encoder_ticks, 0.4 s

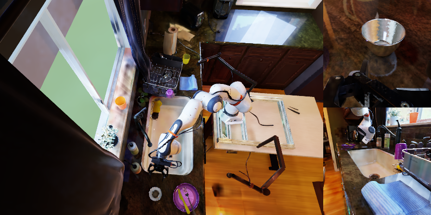R joints 16 58 39 -82 77 164 52, 568 630 56, 11 88 -45, 99 -12 1, 88. Camera 518 752 1428, 5 -46 -89, -99 -11 0
2229,2707,2489,1112,2920,3909,2638,88

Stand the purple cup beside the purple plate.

2297,2360,2275,787,2639,3875,2984,88
